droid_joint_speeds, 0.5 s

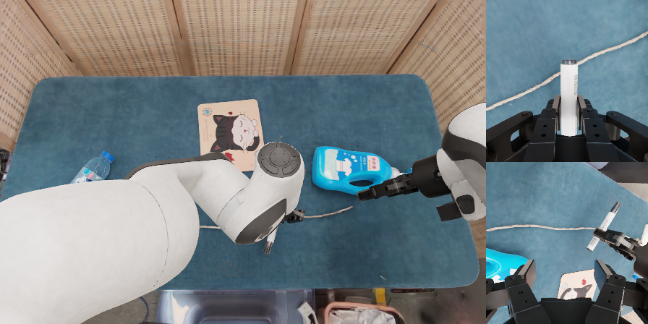R joints -10 -7 -9 -138 32 113 78, 422 -282 242, -5 55 -84, -35 77 53, 62. L joints -1 14 -38 -137 4 149 -74, 380 -86 112, -6 -10 -99, -21 -97 11, 16. Camera 206 -7 868, 39 2 -92, 8 -100 1

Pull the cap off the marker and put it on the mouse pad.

[0.24, -0.07, 0.20, -0.14, 0.20, 0.24, 0.24, 0.27, 0.27, 0.04, 0.14, 0.08, -0.50, 0.09, -0.08, 1.00]
